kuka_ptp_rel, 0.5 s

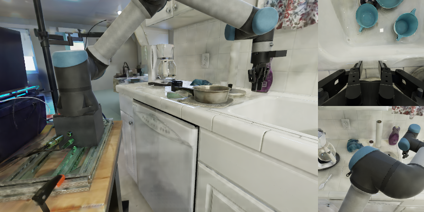R joints -190 -43 66 -115 -89 58, 792 3 60, 4 0 -100, -93 -37 -4, 34. Camera 232 -642 184, 14 95 -28, 99 -15 -2

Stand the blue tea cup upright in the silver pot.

PTP_REL {A1 -5.19, A2 6.82, A3 -1.84, A4 -7.11, A5 0.65, A6 12.10}
